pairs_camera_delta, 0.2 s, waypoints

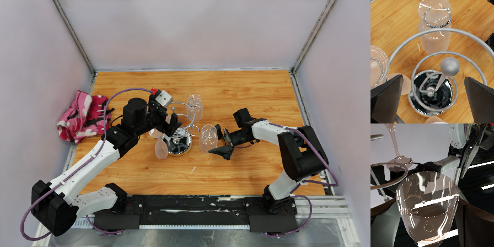R 90 76 859, -95 31 -4, 29 80 -52, 67. L -50 -27 856, 68 -39 62, 70 60 -39, 80. Camera 968, -2 -51 -86

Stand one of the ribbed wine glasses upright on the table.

R: position x=+21 y=-32 z=+12 rotation rx=+8.6 ry=+3.4 rz=+4.8 grip=-41 | L: position x=-1 y=-12 z=-25 rotation rx=+3.2 ry=+2.4 rz=-1.4 grip=+13
